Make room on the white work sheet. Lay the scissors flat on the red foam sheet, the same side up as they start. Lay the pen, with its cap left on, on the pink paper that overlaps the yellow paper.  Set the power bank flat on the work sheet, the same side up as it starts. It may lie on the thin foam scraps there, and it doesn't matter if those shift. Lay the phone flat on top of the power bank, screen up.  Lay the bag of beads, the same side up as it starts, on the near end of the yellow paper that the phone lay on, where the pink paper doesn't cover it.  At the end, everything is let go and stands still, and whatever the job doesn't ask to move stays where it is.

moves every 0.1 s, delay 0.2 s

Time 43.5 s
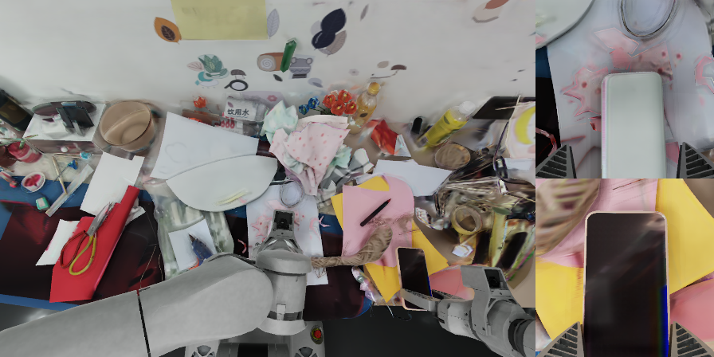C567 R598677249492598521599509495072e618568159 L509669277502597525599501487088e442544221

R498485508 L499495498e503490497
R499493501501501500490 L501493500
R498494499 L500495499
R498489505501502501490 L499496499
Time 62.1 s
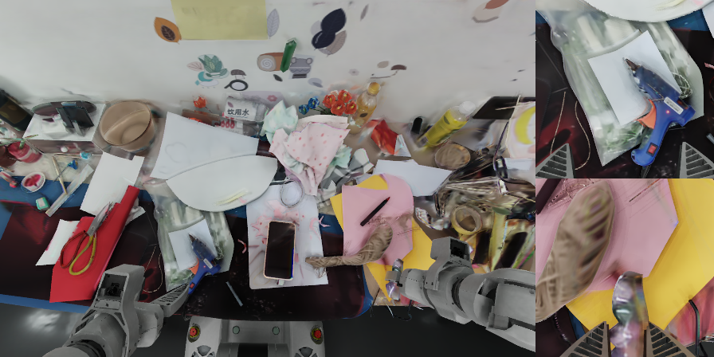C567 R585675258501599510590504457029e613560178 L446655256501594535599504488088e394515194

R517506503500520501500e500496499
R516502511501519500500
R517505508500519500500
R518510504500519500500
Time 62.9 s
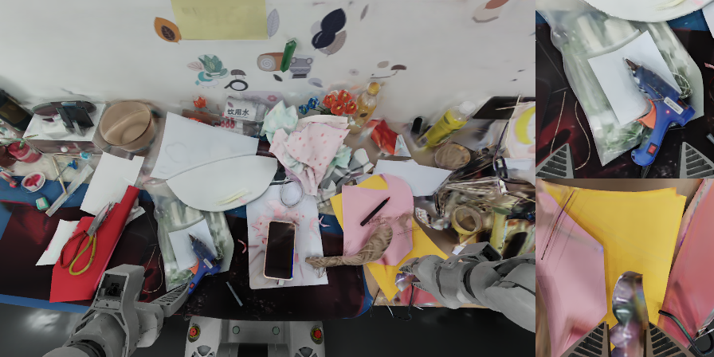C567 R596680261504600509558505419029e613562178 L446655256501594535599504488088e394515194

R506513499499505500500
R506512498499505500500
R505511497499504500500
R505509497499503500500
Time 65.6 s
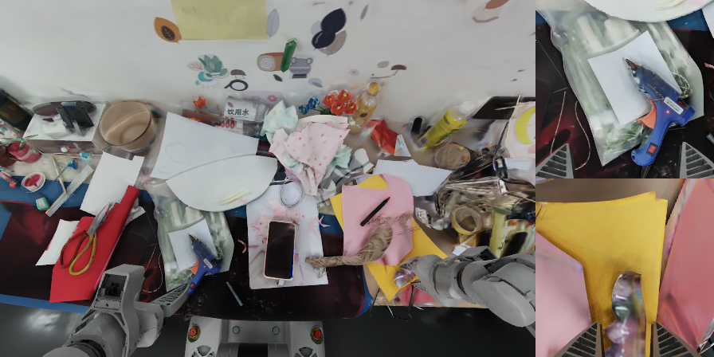C567 R599682261510599510556503417040e614567175 L446655256501594535599504488088e394515194

R495461483505485495500
R493459485506485496500
R493464503506491498500
R494474515505496500500
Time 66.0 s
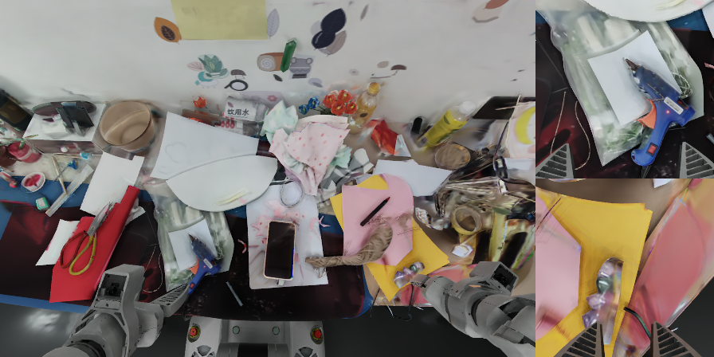C567 R599672251515598514569500428040e617563165 L446655256501594535599504488088e394515194

R499494503
hold
hold
hold
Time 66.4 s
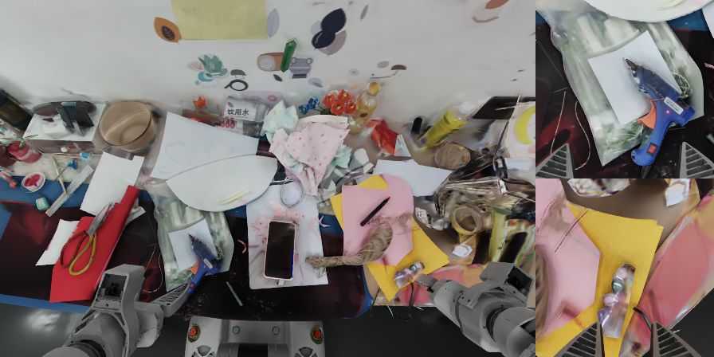C567 R597665254515597520573503432040e618559162 L446655256501594535599504488088e394515194

hold
hold
hold
hold
hold
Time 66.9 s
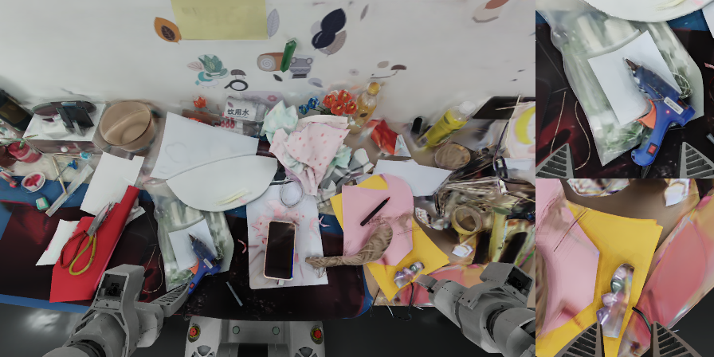C567 R597665253515597520573503432040e618559161 L446655256501594535599504488088e394515194

hold
hold
hold
hold
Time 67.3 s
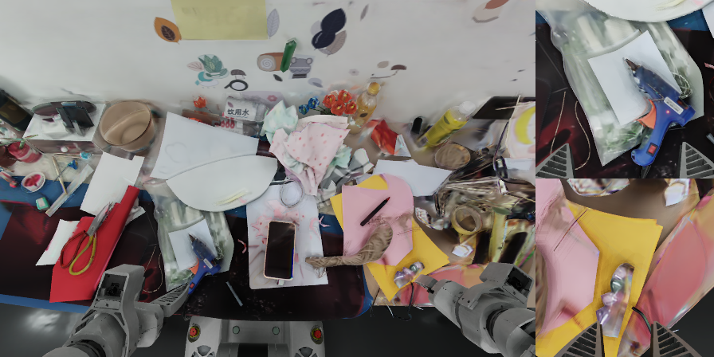C567 R597665253515597520573503432040e618559161 L446655256501594535599504488088e394515194

hold
hold
hold
hold
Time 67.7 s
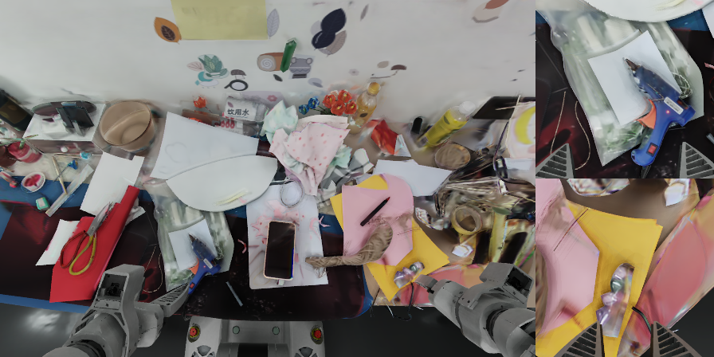C567 R597665253515597520573503432040e618559161 L446655256501594535599504488088e394515194

done
